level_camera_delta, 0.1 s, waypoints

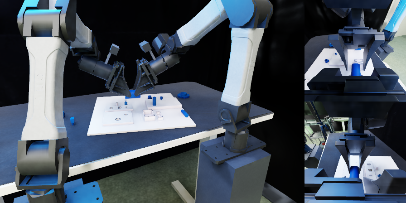R -60 232 735, -87 47 -16, -18 0 98, 56. L -95 238 730, 88 45 15, 17 -1 -98, 29. Camera 344, 0 35 94, 100 1 0

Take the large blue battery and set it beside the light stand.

R503500500500500500501 L496495500501500501471
